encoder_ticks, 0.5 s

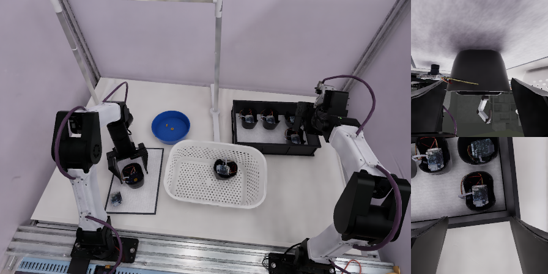R joints -4 94 73 -23 -1 0, 438 -333 168, 72 -5 -69, -6 -100 0, 78. L joints 3 120 80 -76 10 -24, 249 275 42, -42 -21 -88, 48 -87 -2, 86. Camera -128 1 874, 56 3 -83, 9 -100 3
2002,3118,2875,1789,2041,2048,78,2084,3418,2962,1186,2159,1776,86

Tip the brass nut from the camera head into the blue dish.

2002,3118,2875,1789,2041,2048,77,2085,3418,2962,1193,2160,1777,83
